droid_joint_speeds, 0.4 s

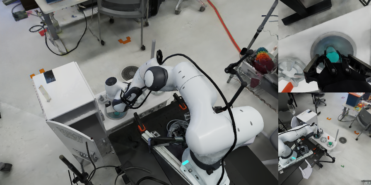R joints -6 93 24 -68 -55 149 60, 591 179 -18, -1 0 -100, 27 96 -1, 46. Camera -112 362 1240, 51 -26 -82, -45 -89 0

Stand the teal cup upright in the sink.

[0.04, 0.01, -0.05, 0.03, 0.08, 0.02, -0.04, 0.92]
